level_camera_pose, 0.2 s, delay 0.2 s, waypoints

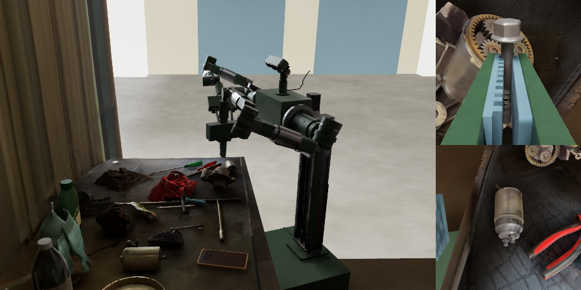R 39 588 1979, 14 59 -80, -99 0 -17, 66. L 23 668 1709, -2 100 -1, 90 2 43, 4. Camera 818, 0 34 94, 100 0 0
R510647745514559420401500483066 L506667677498600499590502543004

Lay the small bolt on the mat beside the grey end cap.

L504691694498600499590502543000
